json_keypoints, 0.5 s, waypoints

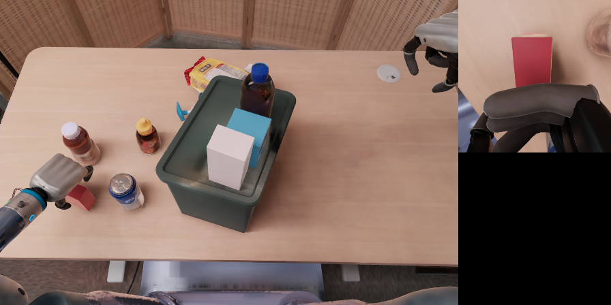R 400 -326 410, -19 8 -98, 86 49 -13, 37, tips -27 93 113, -45 127 133, -46 75 91, -54 66 71, -70 67 55. L 311 375 82, 1 2 -100, 92 -39 0, 63, tips -3 83 129, 11 139 140, 18 75 88, 38 80 89, 57 85 83. Camera -1 -4 860, 48 1 -87, 3 -100 0
{"right": {"points": [423.4, -334.6, 527.2, 375.5, -339.8, 413.6, 424.8, -311.4, 406.0], "thumb": [-27.0, 92.8, 113.2], "index": [-45.4, 127.4, 133.2], "middle": [-45.8, 75.0, 91.0], "ring": [-54.2, 66.4, 71.3], "little": [-69.8, 67.4, 55.1]}, "left": {"points": [310.0, 373.6, 201.5, 349.8, 359.3, 81.7, 272.8, 391.6, 81.3], "thumb": [-2.8, 83.2, 128.5], "index": [11.1, 138.6, 140.4], "middle": [18.3, 75.0, 87.8], "ring": [37.8, 79.6, 88.8], "little": [56.5, 84.9, 83.5]}}

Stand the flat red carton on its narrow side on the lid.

{"right": {"points": [423.3, -334.7, 527.3, 372.6, -341.6, 414.2, 427.4, -310.0, 405.6], "index": [-45.4, 127.0, 133.1]}, "left": {"points": [308.7, 373.1, 200.1, 319.9, 370.7, 80.2, 301.4, 378.5, 80.0], "thumb": [-4.6, 93.6, 117.3], "index": [12.3, 124.6, 139.1], "ring": [37.8, 79.6, 88.7]}}
